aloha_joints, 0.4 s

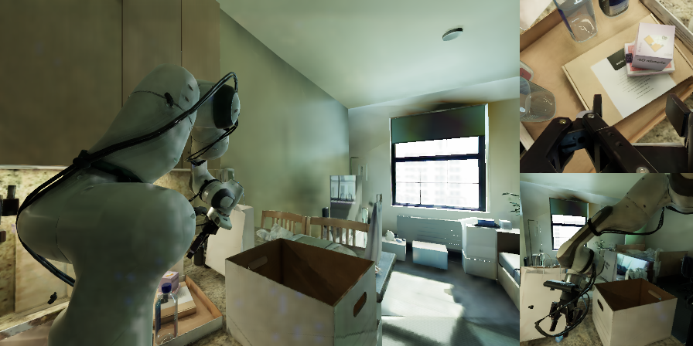R joints 16 28 19 -114 33 131 64, 427 410 219, -36 43 -83, 81 58 -5, 63. Camera -105 -336 541, 80 59 1, 59 -80 -1
[0.272, 0.494, 0.327, -1.987, 0.580, 2.290, 1.116, 0.71]

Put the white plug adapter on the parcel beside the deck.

[0.165, 0.299, 0.283, -2.089, 0.498, 2.109, 0.954, 0.72]
